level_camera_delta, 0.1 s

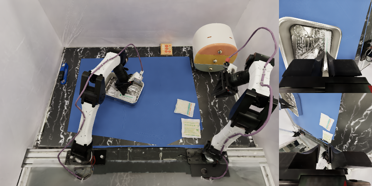R 361 769 439, -57 81 15, 82 58 0, 31. L -105 897 526, 37 83 -43, -21 -37 -90, 5. Camera 944, -2 86 50, 100 2 0

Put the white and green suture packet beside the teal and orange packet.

R500500500500500500499 L501467510511500496495
